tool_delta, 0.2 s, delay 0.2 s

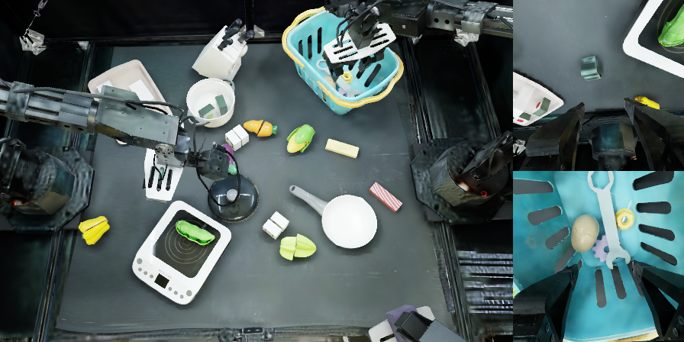R 207 704 514, -4 99 10, 93 -1 38, 60. L -202 680 259, -28 96 7, -8 5 -100, 47. Camera 806, -1 93 36, 100 1 0

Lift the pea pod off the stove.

R500500500500500500500 L578592471508489532501
